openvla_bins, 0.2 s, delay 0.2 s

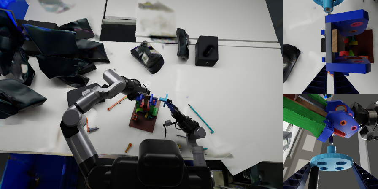R 151 42 1109, -71 -70 -1, -13 15 -98, 86. L -10 -3 1121, 49 24 84, -27 96 -12, 14. Camera 1298, 2 -38 -93

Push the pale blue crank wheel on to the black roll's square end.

126 128 128 128 128 128 110 128 128 128 128 128 128 0
